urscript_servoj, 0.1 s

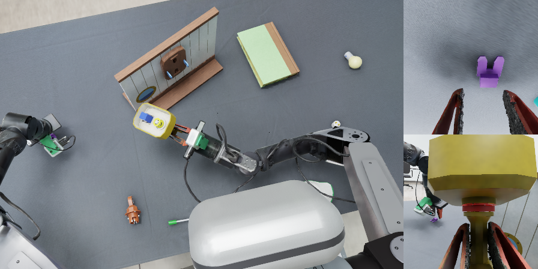R joints 0 157 -63 -140 -43 84, 418 90 206, 63 77 13, 75 -64 17, 14. L joints -22 135 -118 19 59 133, 570 480 28, 25 12 -96, -38 92 1, 33. Camera 164 69 1029, 26 -7 -96, -25 -97 0
servoj([0.0075, 2.7449, -1.0979, -2.4500, -0.7474, 1.4735]) # right
rq_move(215) # right
servoj([-0.3854, 2.3630, -2.0624, 0.3385, 1.0322, 2.3132]) # left
rq_move(159) # left

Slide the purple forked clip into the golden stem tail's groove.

rq_move(255) # right
servoj([-0.3712, 2.3838, -2.1081, 0.3272, 1.0197, 2.3344]) # left
rq_move(158) # left
